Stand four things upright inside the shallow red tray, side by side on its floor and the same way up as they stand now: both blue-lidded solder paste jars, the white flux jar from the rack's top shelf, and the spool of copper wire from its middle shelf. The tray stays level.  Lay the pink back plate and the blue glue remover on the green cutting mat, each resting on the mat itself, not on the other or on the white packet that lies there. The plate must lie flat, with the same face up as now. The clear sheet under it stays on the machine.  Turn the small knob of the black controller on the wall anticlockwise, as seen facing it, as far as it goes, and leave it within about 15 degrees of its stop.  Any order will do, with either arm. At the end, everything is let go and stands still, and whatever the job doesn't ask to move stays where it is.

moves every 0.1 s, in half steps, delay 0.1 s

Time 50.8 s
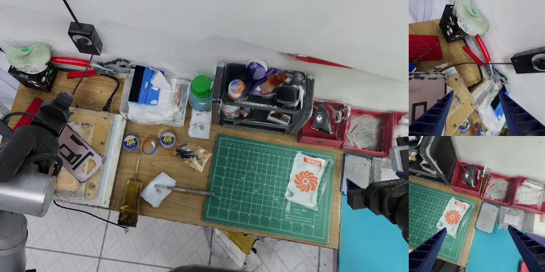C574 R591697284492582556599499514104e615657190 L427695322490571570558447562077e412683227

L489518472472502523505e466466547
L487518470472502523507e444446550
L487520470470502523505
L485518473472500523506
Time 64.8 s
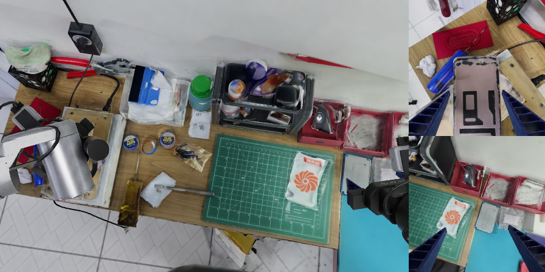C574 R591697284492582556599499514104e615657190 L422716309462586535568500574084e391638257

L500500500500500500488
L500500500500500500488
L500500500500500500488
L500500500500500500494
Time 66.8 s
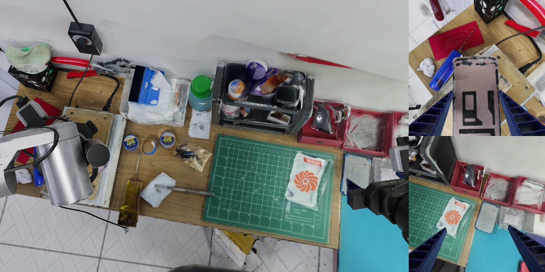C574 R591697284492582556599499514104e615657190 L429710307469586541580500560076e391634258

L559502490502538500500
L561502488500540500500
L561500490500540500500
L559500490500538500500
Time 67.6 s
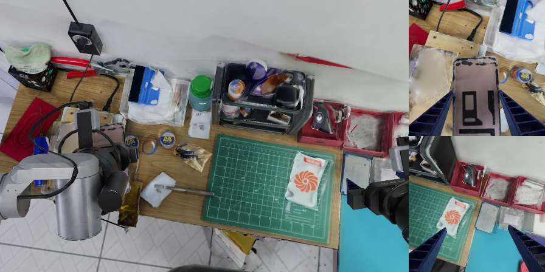C574 R591697284492582556599499514104e615657190 L452710304494586551599500511077e394636260

L557500491500538500500
L559500490500538500500
L559502490500538500500
L559504490500538500500
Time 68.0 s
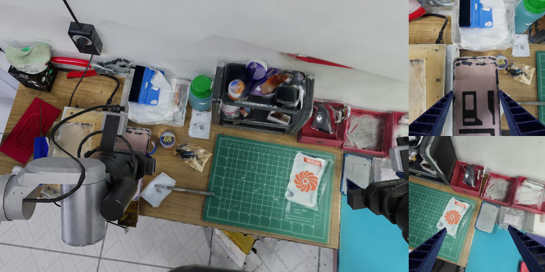C574 R591697284492582556599499514104e615657190 L466710301511586550598500479077e396637262

L556506493500536500500
L554508494500536500500
L556510493500536500500
L556512495500536500500e514518509
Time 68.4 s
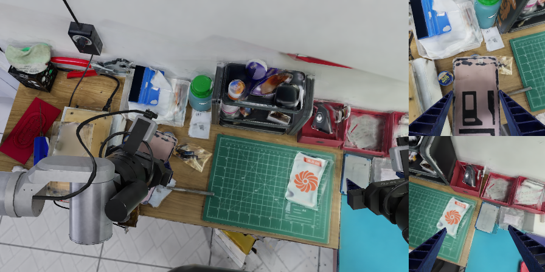C574 R591697284492582556599499514104e615657190 L478712299524586545588500453077e399639265

L554514496500538500500e516520509
L554514496500536498500
L553514498500534498500
L553516498500536500500
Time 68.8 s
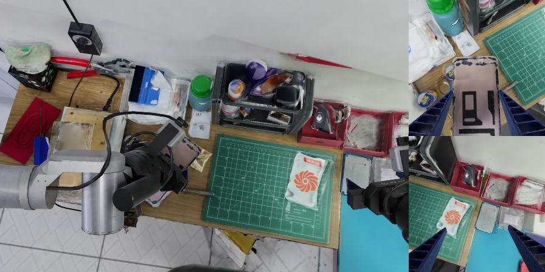C574 R591697284492582556599499514104e615657190 L490714298537585537571500430077e403642267

L553518500500536500500
L553518500500536500500
L551518500500536500500
L553518500500536500500
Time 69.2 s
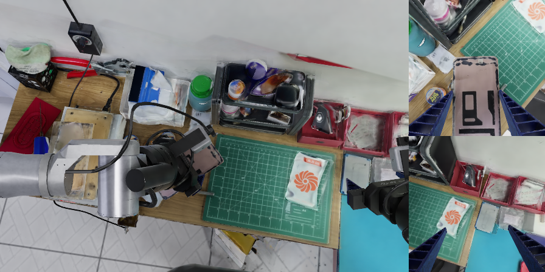C574 R591697284492582556599499514104e615657190 L502718297546585525548500412077e409643271

L554518502500536502500
L552516502500534502500e544516521
L552516502500534500500e545518516
L552516502500534500500
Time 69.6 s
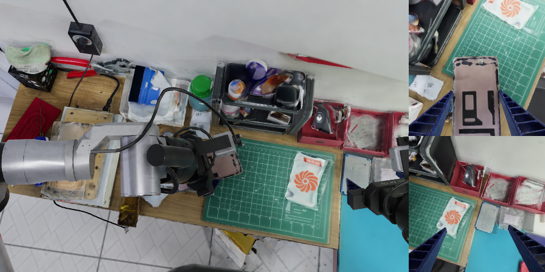C574 R591697284492582556599499514104e615657190 L514721295550586511522500402077e418645276

L552516504500536500500
L554518502500536500500
L552520504500532500500
L552522504500532500500
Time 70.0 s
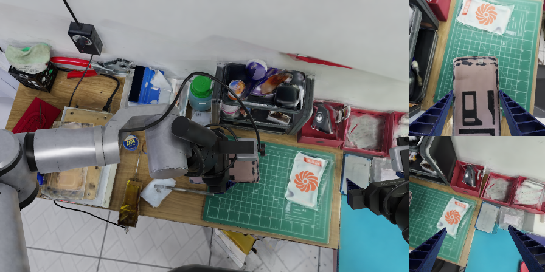C574 R591697284492582556599499514104e615657190 L524724294552585498497500400076e428648279

L547530510500522502500
L537536510500510502500
L528534506500506502500
L522526507500506502500
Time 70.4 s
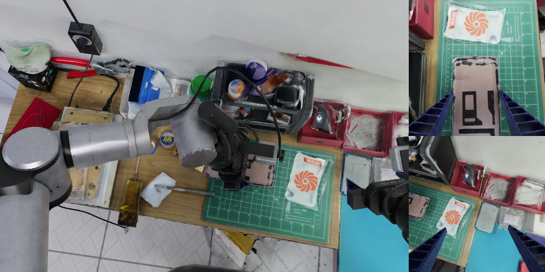C574 R591697284492582556599499514104e615657190 L534730295551585491482500402076e440651280

L516522507
L508520506
L505518503e508516492
L505516503
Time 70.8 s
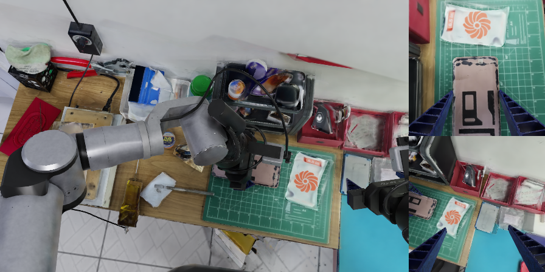C574 R591697284492582556599499514104e615657190 L537735295550586490480500402076e445654279

L505512503
L503512505
L503512505
L505512505
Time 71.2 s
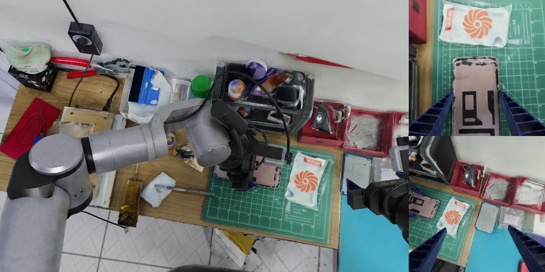C574 R591697284492582556599499514104e615657190 L538737295550586489480500402076e447656278

L503510503
L499506502500498500514
L497502503500498500507
L497502503
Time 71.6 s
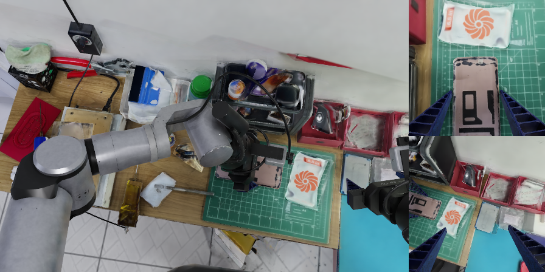C574 R591697284492582556599499514104e615657190 L539738295551586489481499402085e448656278

hold
hold
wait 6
L487462499
L475422498500496500500
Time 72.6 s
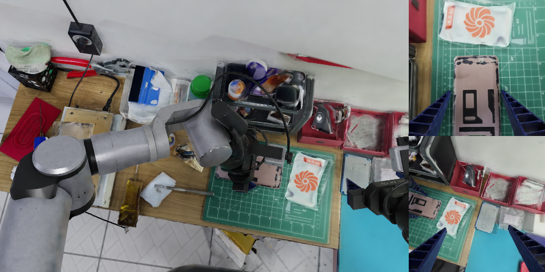C574 R591697284492582556599499514104e615657190 L537736295550586490482499402084e444655278

L459430499498486499500
L446460496493480497500
L446482496494482499500
L448482498494480499500
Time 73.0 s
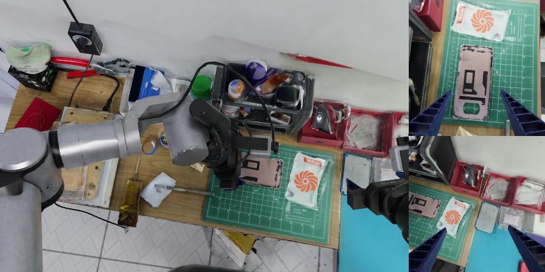C574 R591697284492582556599499514104e615657190 L528726296551586493493496400084e434650279

L442480497493476497500e432500481
L442482499494480499500e437502478
L443482495494480499500
L438480500493476497500
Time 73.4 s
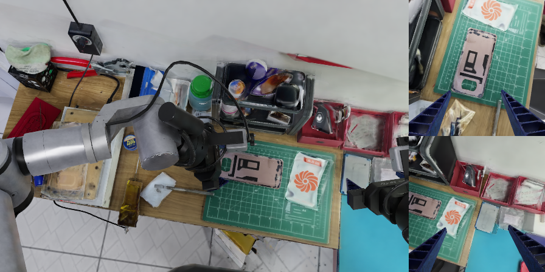C574 R591697284492582556599499514104e615657190 L516723296552585498509492401084e421649276

L442484499493478497500
L444484499494478499500
L440480498492476500500
L445482500494480499500
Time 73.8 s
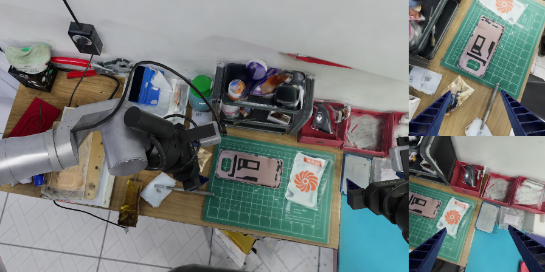C574 R591697284492582556599499514104e615657190 L501719297552585504529486405084e408644270

L444482499493480497500
L436482498493476497500
L443484501494478499500
L444484499494478499500e461482464
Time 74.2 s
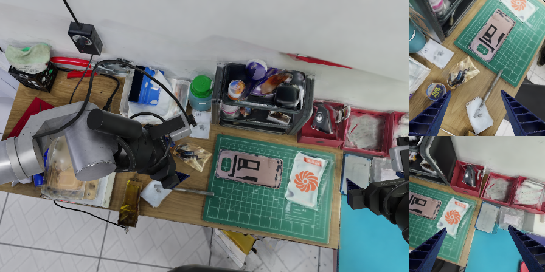C574 R591697284492582556599499514104e615657190 L489715297552585508544482412084e397638263

L438482500494474499500e457478457
L440486499492478500500
L443486501493480497500
L435486503494476499500
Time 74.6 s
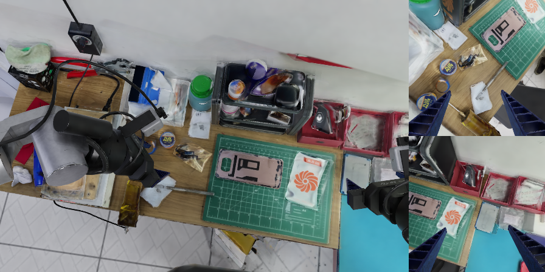C574 R591697284492582556599499514104e615657190 L476712298551585513558478421084e390632256

L438490500494476499500
L440490499494478499494
L432492499492476500494
L437492502494478499495
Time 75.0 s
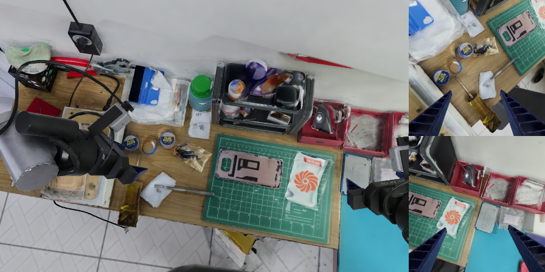C574 R591697284492582556599499514104e615657190 L463710298548586517571474434078e385623248

L437496502494478499491
L431498504494476499492
L430498506494476499500
L431498506494476499492
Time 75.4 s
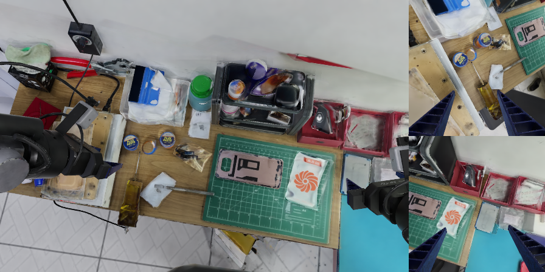C574 R591697284492582556599499514104e615657190 L451709298546586521579471446070e382615242

L427500505492476502494
L429500502492476502500
L429500504494476499492
L427502503494476499494
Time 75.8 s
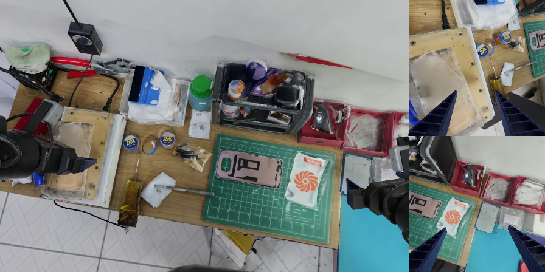C574 R591697284492582556599499514104e615657190 L435708299542587524587467464061e382607237

L427502503492476502495
L427502503492476502491
L425500503492476500494
L426502501492476500500
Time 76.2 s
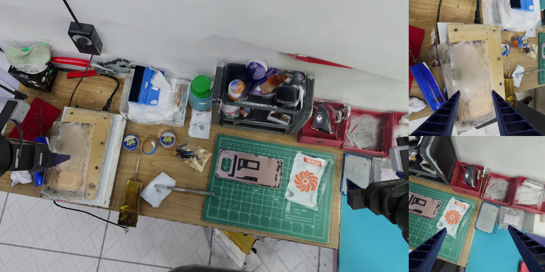C574 R591697284492582556599499514104e615657190 L423708300539588527592466479052e383603235

L428508500494476501494
L429516496494478501494
L435516495494480499500
L460510497496488499500
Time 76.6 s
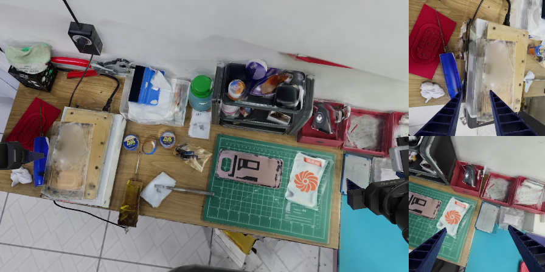C574 R591697284492582556599499514104e615657190 L407710300534590529594465498046e383602234

L470514497496492501500
L472518494496492501500
L472518492496490499500
L476514495498492499500
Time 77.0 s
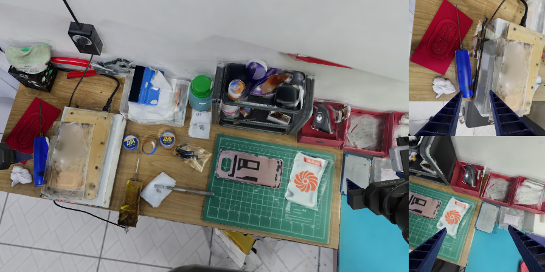C574 R591697284492582556599499514104e615657190 L402713300532590529594466503046e383603234

L480512494
L485510495498496500500
L489510496
L491508496498496500500
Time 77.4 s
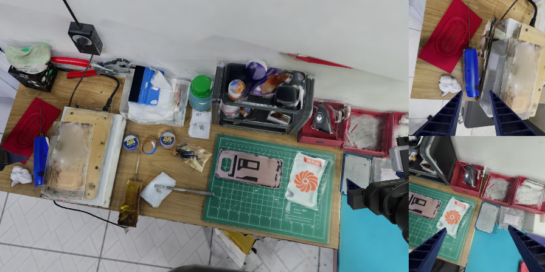C574 R591697284492582556599499514104e615657190 L398715299531591529594466507046e382604234

L489508496
L487506499500496498500
L491506498
L495506495
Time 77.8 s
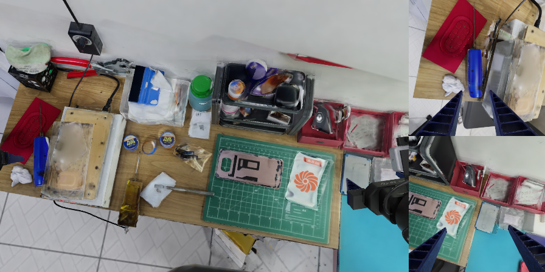C574 R591697284492582556599499514104e615657190 L396716299530590530593466509046e382605234

L499502496
hold
hold
hold
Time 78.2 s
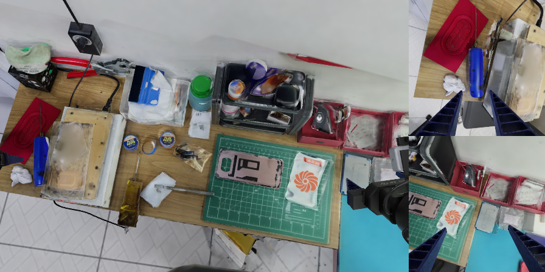C574 R591697284492582556599499514104e615657190 L396716298531590530593465510046e382606235

L508528508498502500500
L516556517498504500500
L521544518
L517540519
L518550525502502501500
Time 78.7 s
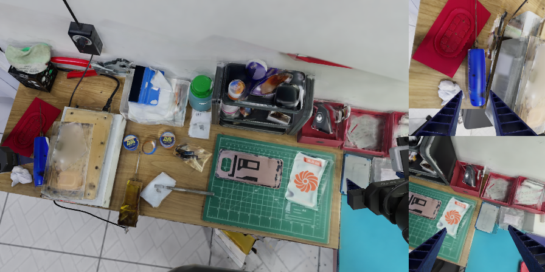C574 R591697284492582556599499514104e615657190 L398726301530591528594466508046e381615238

L521554520
L517546519
L509530514
L507518511
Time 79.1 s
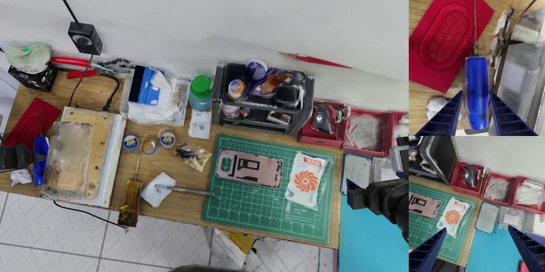C574 R591697284492582556599499514104e615657190 L402735304531591528594466507046e381623240

L502508508
L502502501
L500500502502500500460
L500500502500500500460
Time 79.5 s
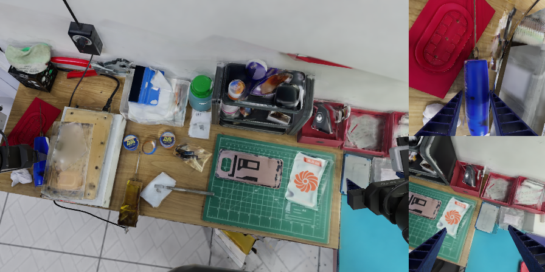C574 R591697284492582556599499514104e615657190 L402737305531591528594466507041e381625241

L502500501500500500465
L502500501500500500465
L502500501500500498465
L497484497
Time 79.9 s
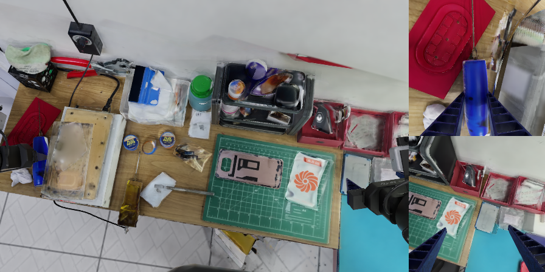C574 R591697284492582556599499514104e615657190 L402737305531591528594466507036e381624241

L492468492
L488448493
L494440491
L492428494
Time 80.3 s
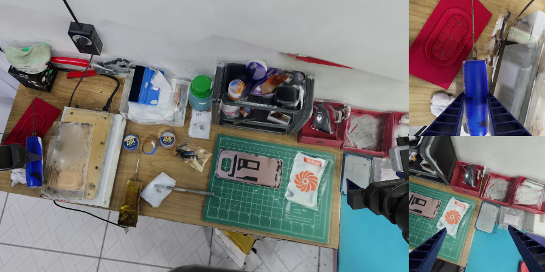C574 R591697284492582556599499514104e615657190 L400729303531591528594466508036e381618239

L494420491
L497450497
L502486500
L506500499
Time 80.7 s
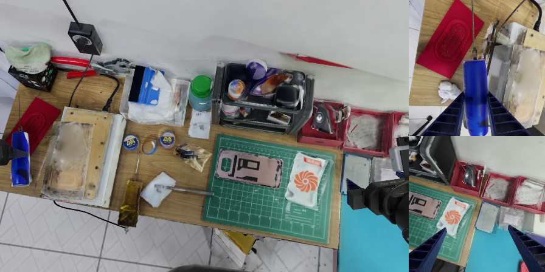C574 R591697284492582556599499514104e615657190 L399718302531591528594466508036e382608236

hold
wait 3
L520466499500514502490
L541432499500528502490
L560446501504530501490
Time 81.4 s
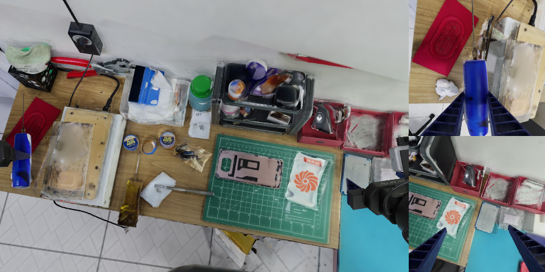C574 R591697284492582556599499514104e615657190 L403711301533591524594466499036e382607236

L570482494503530503490
L569498488500526502490
L572496493502526501490
L571498490503526503490
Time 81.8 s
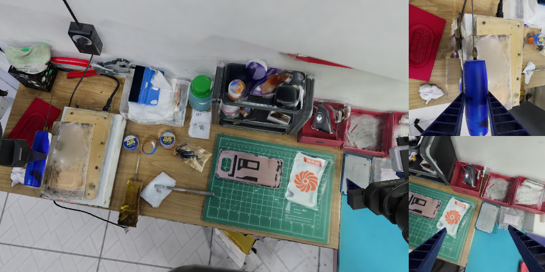C574 R591697284492582556599499514104e615657190 L414709300535592520593469482036e383605236

L573498489502526501490
L571498490502526501490
L573498489502528501490
L574496491500526502490
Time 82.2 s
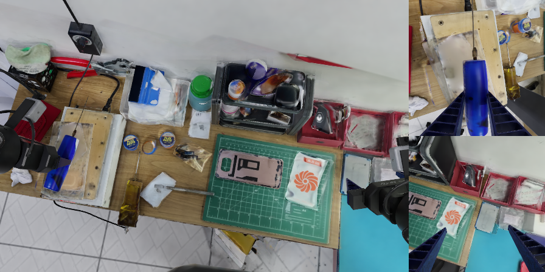C574 R591697284492582556599499514104e615657190 L429710297536592514589471464036e382609239

L572498492500526502490
L574498491502528501490
L571498490503526503490
L571498488505526503490
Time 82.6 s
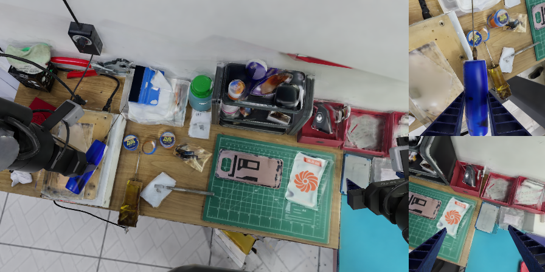C574 R591697284492582556599499514104e615657190 L443710295535593508581474448036e383616244

L573500487504528501490
L569502486502526501490e516552533
L568504482502526501490e520554534
L570506482504526501490
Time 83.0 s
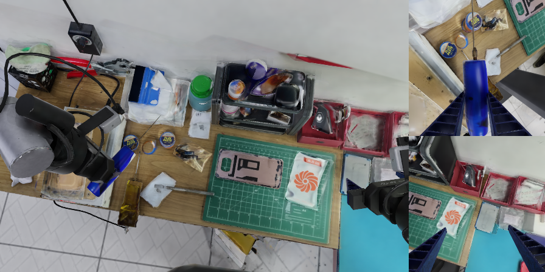C574 R591697284492582556599499514104e615657190 L457710292534594503570477433036e387625252

L566506483506526501490
L565508481506526501490
L567510478505526503490
L564508477505526503490
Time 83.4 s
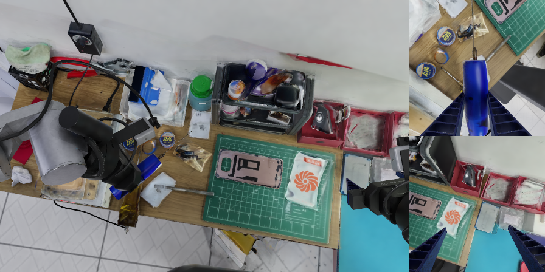C574 R591697284492582556599499514104e615657190 L472712288533594500555481419036e394635260

L563508479506526501490
L565510479506526501490
L562510477505526503490
L563510479505526503490e557540532
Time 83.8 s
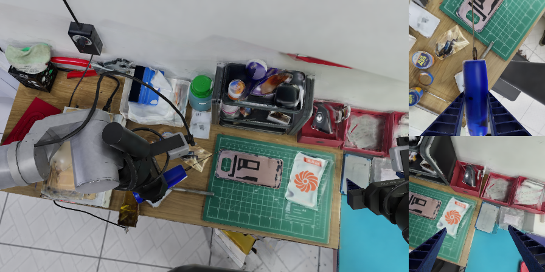C574 R591697284492582556599499514104e615657190 L486714283532595498539485409036e403642268

L563512481507526503490e560540529
L561510482506524501490
L561510482505526503490
L563510481505526503490
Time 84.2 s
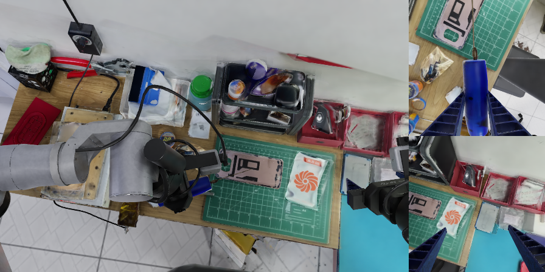C574 R591697284492582556599499514104e615657190 L497716280530595497523490403036e414648273

L561510482507524503490
L559512482507524503490
L563512481507528503490
L560510484505526503490
